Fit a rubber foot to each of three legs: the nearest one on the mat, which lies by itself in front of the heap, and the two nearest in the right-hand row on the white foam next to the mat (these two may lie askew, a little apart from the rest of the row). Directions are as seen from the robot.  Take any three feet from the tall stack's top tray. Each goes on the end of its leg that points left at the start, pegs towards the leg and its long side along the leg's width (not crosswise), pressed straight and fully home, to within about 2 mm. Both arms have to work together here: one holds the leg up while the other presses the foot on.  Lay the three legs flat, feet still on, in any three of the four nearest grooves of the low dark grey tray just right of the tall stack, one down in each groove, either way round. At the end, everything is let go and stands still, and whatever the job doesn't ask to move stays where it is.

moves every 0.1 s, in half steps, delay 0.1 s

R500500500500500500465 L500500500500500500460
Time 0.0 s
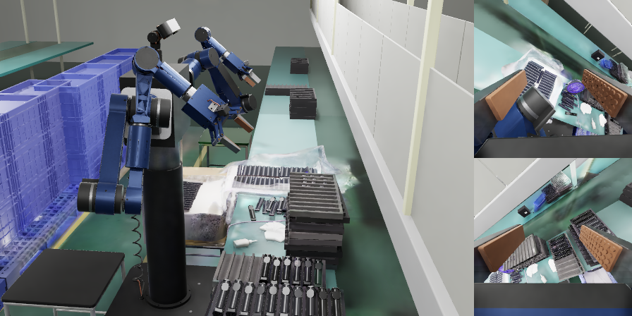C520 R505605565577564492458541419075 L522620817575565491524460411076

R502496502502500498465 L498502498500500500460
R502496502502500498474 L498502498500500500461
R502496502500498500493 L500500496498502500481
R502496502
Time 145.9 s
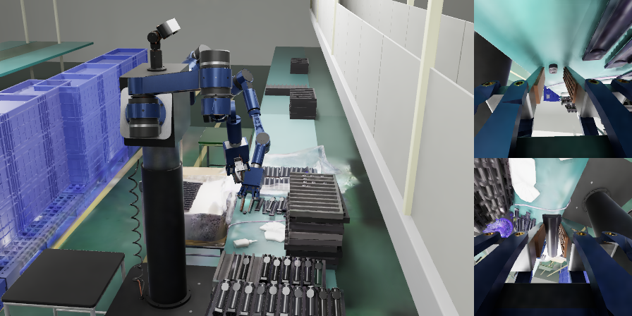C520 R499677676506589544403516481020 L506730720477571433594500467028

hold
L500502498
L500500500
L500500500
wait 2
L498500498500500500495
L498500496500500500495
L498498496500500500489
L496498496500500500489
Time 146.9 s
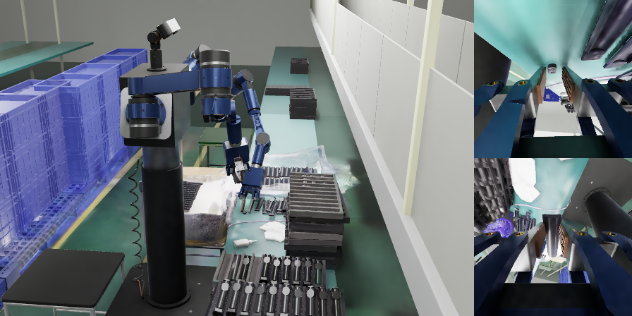C520 R499677676506589544403516481020 L506730719477571433594500467023

L496500498500500500489
L498500500500500500492
L500500500500500500494
L500500500500500500494
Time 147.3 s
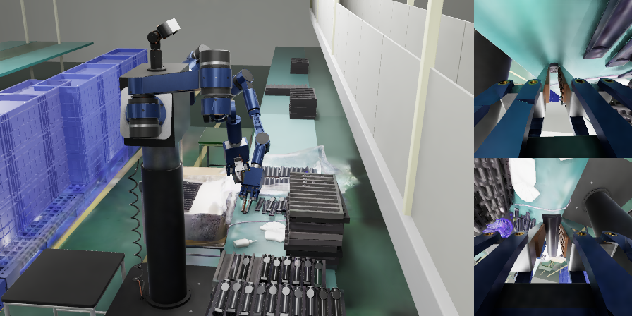C520 R499677676506589544403516481020 L506730719477571433594500467011

L500500500500500500495
L500500500500500500495
L500500500500500500505
hold
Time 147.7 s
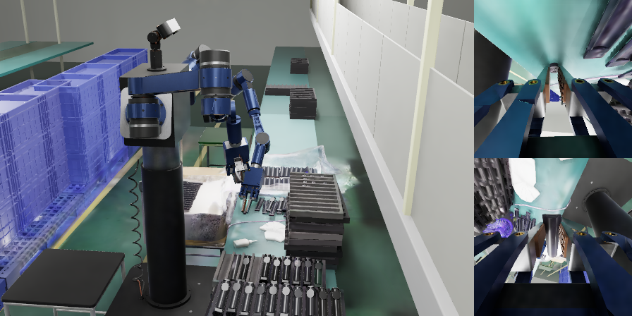C520 R499677676506589544403516481020 L506730719477571433594500467011

L504498500
L506494501
L504492502
L500490500
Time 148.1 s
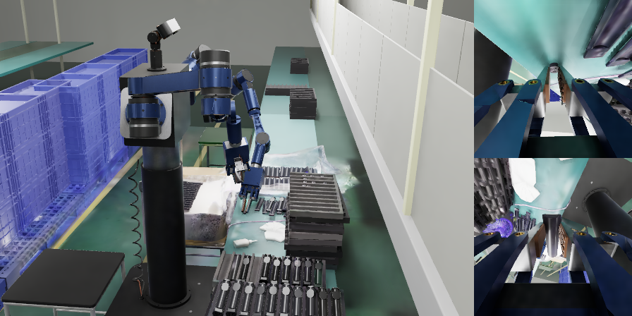C520 R499677676506589544403516481020 L506729719477571433594500467011

L500484500
L500480500
L500476500
L500474502
